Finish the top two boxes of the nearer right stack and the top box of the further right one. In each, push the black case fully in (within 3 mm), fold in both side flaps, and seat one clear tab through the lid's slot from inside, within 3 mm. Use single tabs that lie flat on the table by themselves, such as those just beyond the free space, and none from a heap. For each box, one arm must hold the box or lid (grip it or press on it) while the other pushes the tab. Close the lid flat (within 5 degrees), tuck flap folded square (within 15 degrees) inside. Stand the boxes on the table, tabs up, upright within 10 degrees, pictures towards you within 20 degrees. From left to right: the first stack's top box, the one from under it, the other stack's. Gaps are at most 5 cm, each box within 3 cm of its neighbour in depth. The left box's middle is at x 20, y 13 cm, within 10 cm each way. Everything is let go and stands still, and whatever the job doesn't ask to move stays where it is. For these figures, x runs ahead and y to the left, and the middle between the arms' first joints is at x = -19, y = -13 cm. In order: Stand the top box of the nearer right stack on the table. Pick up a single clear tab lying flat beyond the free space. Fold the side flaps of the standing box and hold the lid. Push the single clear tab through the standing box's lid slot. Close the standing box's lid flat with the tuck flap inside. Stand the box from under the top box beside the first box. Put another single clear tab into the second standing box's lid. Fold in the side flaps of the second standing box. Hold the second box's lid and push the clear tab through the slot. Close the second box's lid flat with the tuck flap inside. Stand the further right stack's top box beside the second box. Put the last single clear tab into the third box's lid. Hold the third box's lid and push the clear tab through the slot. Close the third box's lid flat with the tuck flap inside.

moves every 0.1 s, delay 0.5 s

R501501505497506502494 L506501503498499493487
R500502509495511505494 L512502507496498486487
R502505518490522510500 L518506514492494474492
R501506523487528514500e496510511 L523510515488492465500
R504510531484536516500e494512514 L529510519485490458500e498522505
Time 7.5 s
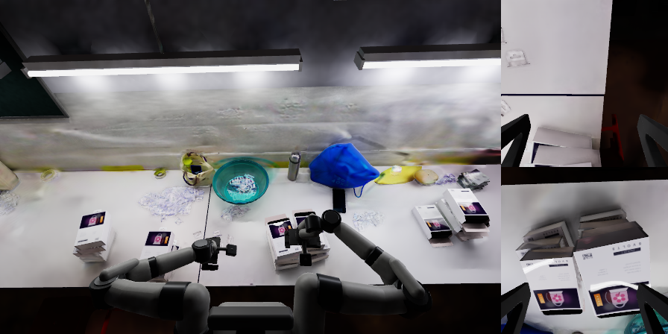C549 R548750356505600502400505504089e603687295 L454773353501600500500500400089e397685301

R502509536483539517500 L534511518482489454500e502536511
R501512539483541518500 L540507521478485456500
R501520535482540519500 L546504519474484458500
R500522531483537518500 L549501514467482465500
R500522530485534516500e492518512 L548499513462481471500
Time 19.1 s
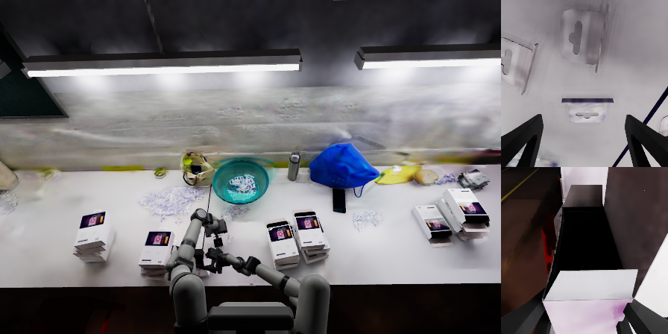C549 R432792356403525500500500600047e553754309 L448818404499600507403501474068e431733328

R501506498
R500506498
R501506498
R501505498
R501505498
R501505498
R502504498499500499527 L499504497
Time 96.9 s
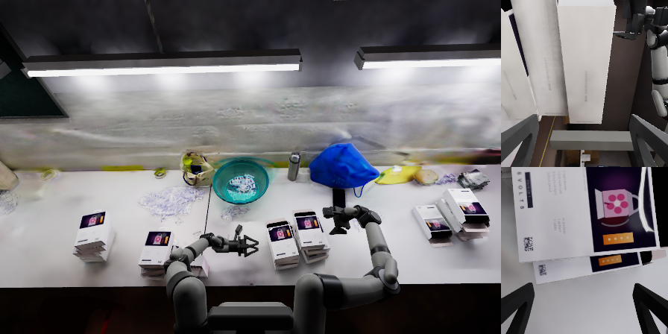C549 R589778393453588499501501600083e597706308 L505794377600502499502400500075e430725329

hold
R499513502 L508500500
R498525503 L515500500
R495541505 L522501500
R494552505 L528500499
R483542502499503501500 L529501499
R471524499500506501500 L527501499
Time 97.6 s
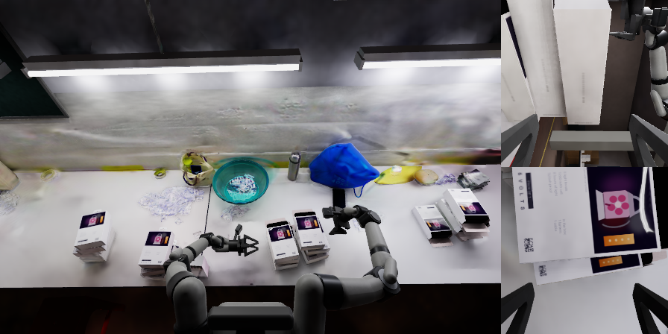C549 R589779394453588499500501600083e596708310 L505794378600501500501400500075e430726329

R469507499501505501500 L525501499
R476499500501504500500 L523501499
R482499500500503499500 L515501499
R482500500 L507501500
R490500501 L501502501500500500463
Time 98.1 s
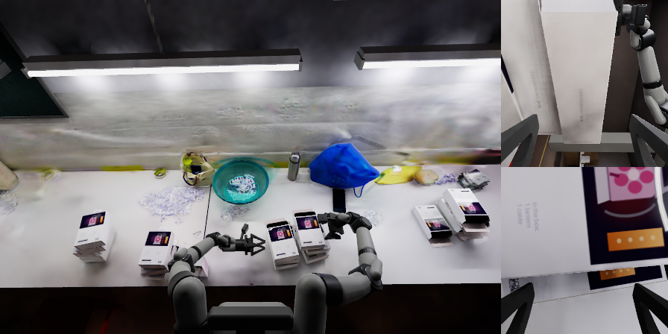C549 R581798394453588499503503600083e591717314 L516793378600501499501400500075e433727330

R498500501 L500502500500500500463
R502500501 L501503499500500500475
R502500501 L502502498500500500490
R502500500 L501502498500501500490
L501502499500501501490
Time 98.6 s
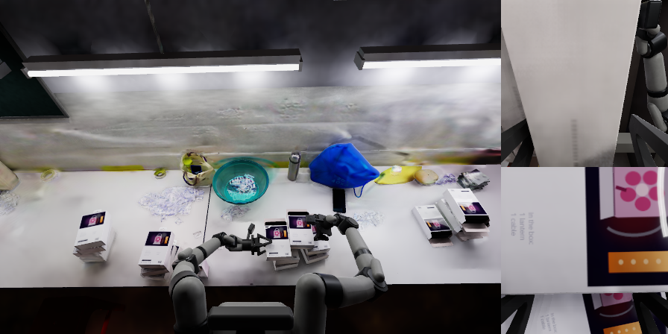C549 R572798395454589500505502600083e593716311 L521793378600501500501400500063e436729330

hold
hold
hold
hold
R505488500 L498489500501500500490
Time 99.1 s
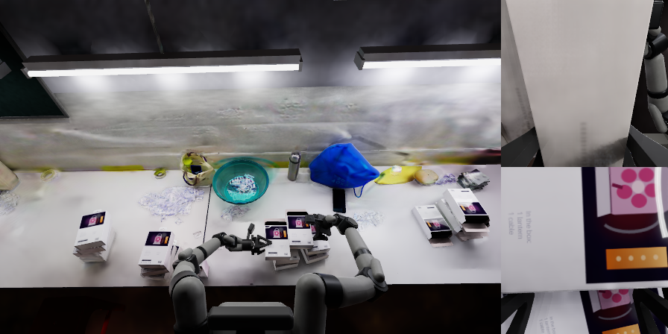C549 R572798395454589501506502600083e593715311 L521794378600501499501400500048e436729330

R509476500 L496478500502500500490
R506456496501500505492 L490458501508500499490
R500443491501499509492 L482447507514499499490
R486444480500498516500 L470453511525498500490
R472448473500498522500 L462467512534498500490
R463451469500497525500 L467480504538499500490
R464457466499498524500 L475485499537499500490
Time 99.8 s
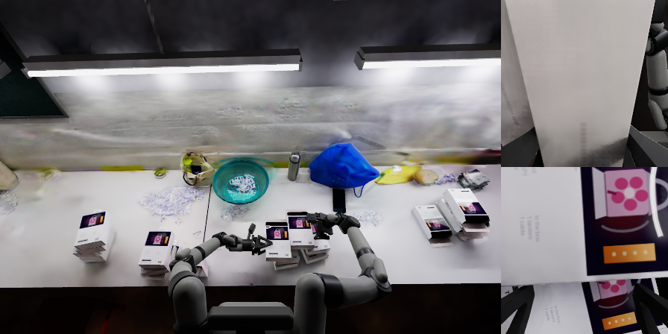C549 R573789394450587502507501600080e596711308 L522787376600501498501400497048e430726328

R462458470500499524500 L484486495537500499490
R459456474501498524500 L487488493537501499490
R450468482501498521500 L487490493537501499490
R443479489501499519500 L487491492537501499490
R449488494501499515500 L488489493536500498490
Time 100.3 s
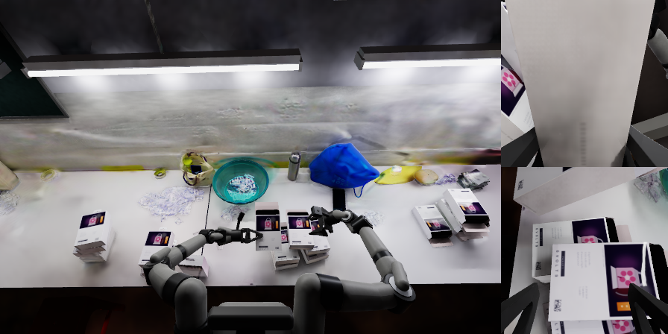C549 R557761383421561502504502600075e602698299 L508770381600502501502418443048e415716322

R459493498501498511500 L490488494536500498490e497502495
R480497501501499505500 L492491496528500499490e499500498
R492498500 L492495499521499501490
L495496502511499500490
L497497502504499500490
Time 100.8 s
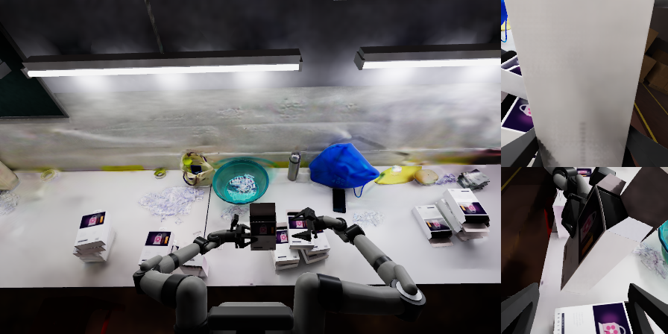C549 R533746375405531501502502600075e603693295 L503766378600500500500470405048e409717317

L497498502
L498498501
L499498500
L499498500
L499498500
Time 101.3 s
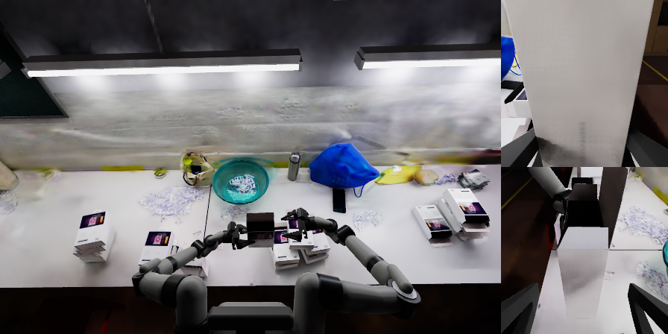C549 R528744376404527500501501600075e603697297 L501763376600500500500500400048e409718315

hold
hold
hold
hold
hold
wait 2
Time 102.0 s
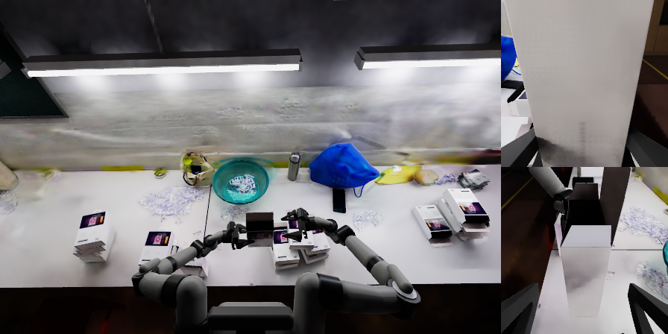C549 R528744376404526500501501600075e602698297 L500763376600499501501500400048e409718315

R488503500
R476506500
R463507498
R459506498
R467505499
R475503500
R488501501500500501463
R494499499500500501463
R498498499500500500476
R498498500500499500491 L500500500500501500492
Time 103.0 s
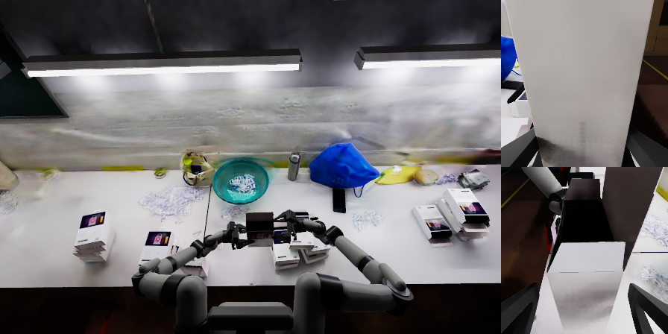C549 R514749375404526501501502600075e601703299 L500763376600499501501500400048e408718315

R498498499500499500491 L500500500500501500492
R499499499500500500491 L500501500500500500492
hold
hold
R498499499
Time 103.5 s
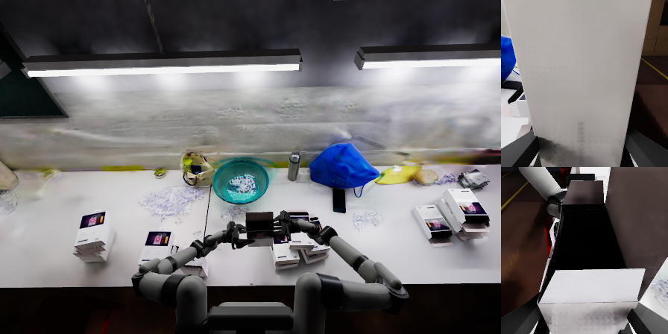C549 R511749376404526501501502600047e600705301 L500763376600499501501500400047e408718315

hold
L499500500500500500530
L499500500500500500530
L488501501499500500522
R502499502 L478501501499501500505
R502499502 L460510507503507508473
R501499502 L449520510506513516473
R493508497 L452528515510522527484
R485518492 L461530518513529533500
R469532482 L473529519515533533500
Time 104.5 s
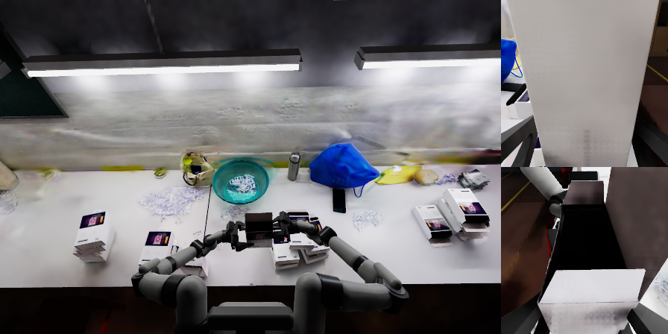C549 R510750375403526500501502600047e600706301 L498761377600498499499501400075e409717316

R457543474 L476531519517533532500
R450546472 L482534519521533530500
R450545474 L487535519523532528500
R450545476 L498534520527532524500
R451546478 L502534521530532522500e522502510
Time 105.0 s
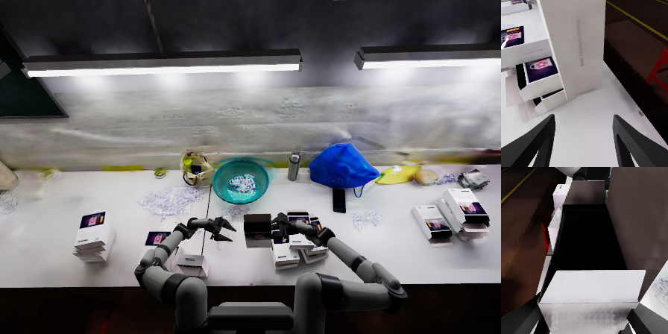C549 R506756373404528502502500600047e598710301 L473776383582546465456509411048e416714324

R452541480 L507535523533531517500e502512497
R454537480 L506536522534532515500
R465525487 L505539514529531509500
R474515492 L496546504524529507500
R481510498 L497540495515523503500
